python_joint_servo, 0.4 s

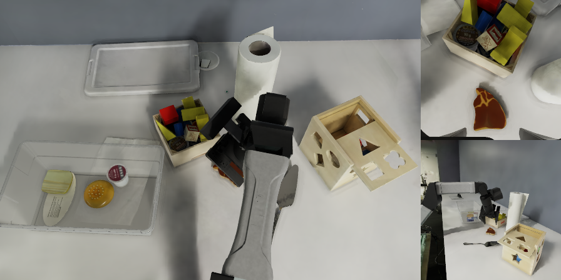R joints -14 129 132 -71 -26 -60, 491 -82 80, 43 34 -83, 75 -65 12, 73. Camera 142 -8 780, 51 0 -86, -2 -100 -1
arm.servo_j([-0.247, 2.244, 2.302, -1.247, -0.454, -1.052])
arm.gripper.move(0.073)

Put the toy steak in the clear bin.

arm.servo_j([-0.253, 2.277, 2.310, -1.264, -0.467, -1.064])
